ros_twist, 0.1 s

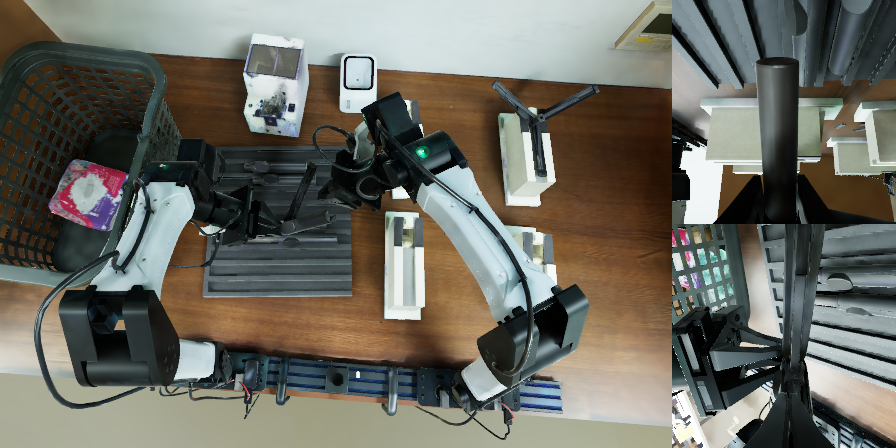R 312 56 236, -4 71 -71, -11 -71 -70, 0. L 267 148 153, 0 -70 -71, 100 2 -2, 15. Camera 51 20 897, 30 2 -95, 7 -100 1

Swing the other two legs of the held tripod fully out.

right_twist: {linear: {x: -0.024, y: -0.010, z: 0.016}, angular: {x: 0.00, y: 0.00, z: 0.00}}
right_gripper: {position: 0.000}
left_twist: {linear: {x: 0.000, y: 0.000, z: 0.000}, angular: {x: 0.00, y: 0.00, z: 0.00}}
left_gripper: {position: 0.000}
